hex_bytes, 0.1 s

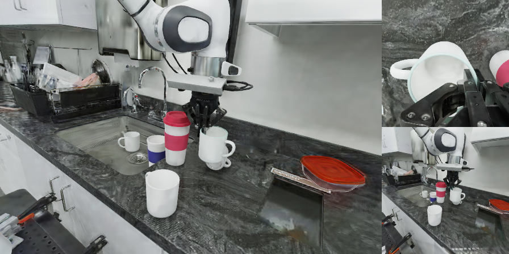R 51 220 527, 3 100 4, -89 1 45, 6. Camera 520, 3 36 93, 100 -8 0

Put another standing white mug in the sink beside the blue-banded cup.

6BF8947AF7F48017B0FEE
